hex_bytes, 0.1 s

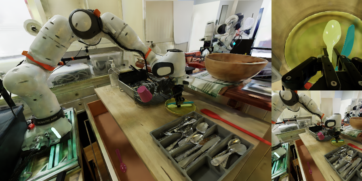R 252 410 599, 16 99 5, -6 -4 100, 14. Camera 437, -3 44 90, 100 6 0

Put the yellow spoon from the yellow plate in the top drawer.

8097C97AB800800800FF9
